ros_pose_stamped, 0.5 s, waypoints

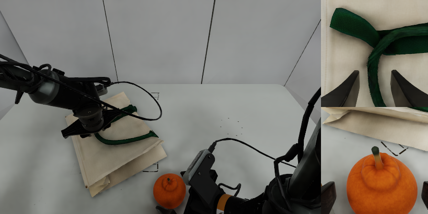R 187 -37 42, 46 66 -59, 81 -59 -3, 100. L 371 209 59, 36 24 -90, 54 -84 -1, 37. Camera 15 -12 496, 73 2 -69, 2 -100 -1
right_pose: {position: {x: 0.1866, y: -0.0373, z: 0.0424}, orientation: {x: -0.799, y: -0.397, z: -0.395, w: 0.218}}
right_gripper: {position: 0.0998}
left_pose: {position: {x: 0.3707, y: 0.2094, z: 0.0589}, orientation: {x: -0.937, y: -0.270, z: -0.211, w: 0.067}}
left_gripper: {position: 0.0365}

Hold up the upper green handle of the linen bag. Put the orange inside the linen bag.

right_pose: {position: {x: 0.1949, y: -0.0268, z: 0.0319}, orientation: {x: -0.796, y: -0.395, z: -0.402, w: 0.222}}
left_pose: {position: {x: 0.3746, y: 0.2173, z: 0.0417}, orientation: {x: -0.938, y: -0.267, z: -0.212, w: 0.066}}
left_gripper: {position: 0.0362}
